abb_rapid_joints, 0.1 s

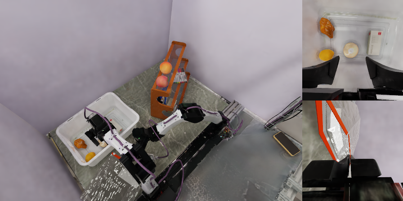R joints 62 143 98 21 -49 -108, 210 312 71, -38 88 -28, -10 26 96, 2. L joints 1 99 72 -25 -3 -3, 426 324 113, 61 6 -79, 11 -99 1, 90. Camera -76 389 1049, 43 -39 -81, -68 -74 0
T_ROB_R: MoveAbsJ [62.0,143.4,97.8,20.8,-48.7,-108.4], vmax, fine, tool0;
T_ROB_R: g_MoveTo 1.6;
T_ROB_L: MoveAbsJ [1.2,99.2,71.6,-25.4,-3.4,-3.4], vmax, fine, tool0;
T_ROB_L: g_MoveTo 90.1;

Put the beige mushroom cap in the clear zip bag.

T_ROB_R: g_MoveTo 0.0;
T_ROB_L: MoveAbsJ [1.9,100.4,70.4,-26.1,-3.5,-3.1], vmax, fine, tool0;
T_ROB_L: g_MoveTo 90.6;
